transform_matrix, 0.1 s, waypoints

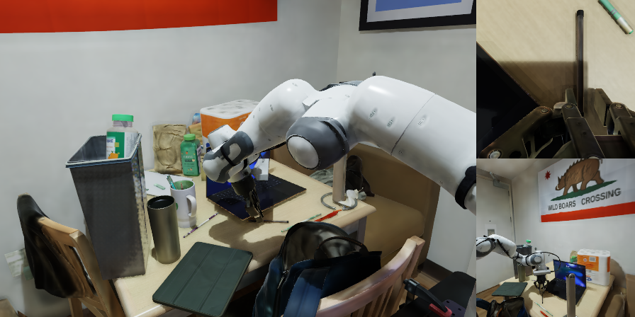R 695 -23 23, -24 -29 -93, -78 63 0, 26. Camera -93 531 621, 80 -48 -36, -53 -85 -4
matrix: -0.583 -0.776 -0.239 0.695 -0.721 0.631 -0.288 -0.023 0.374 0.005 -0.927 0.023; gripper: 0.026

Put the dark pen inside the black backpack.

matrix: -0.590 -0.768 -0.250 0.699 -0.713 0.640 -0.287 -0.024 0.380 0.009 -0.925 0.015
